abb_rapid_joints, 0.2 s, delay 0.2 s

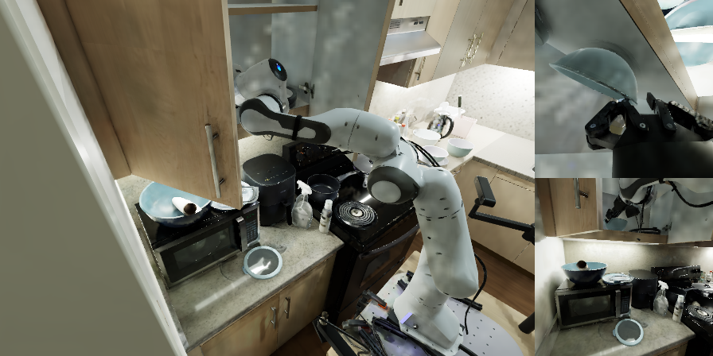R joints 27 27 -10 -60 6 146 -28, 822 290 716, 82 28 -50, -50 77 -39, 44. Camera 0 730 1061, 60 -55 -58, -67 -74 0
MoveAbsJ [26.7,26.7,-10.4,-59.6,5.8,146.1,-27.7], vmax, fine, tool0;
g_MoveTo 44.5;

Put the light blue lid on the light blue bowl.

MoveAbsJ [30.2,17.1,-12.1,-68.0,1.1,143.8,-23.0], vmax, fine, tool0;
g_MoveTo 44.7;
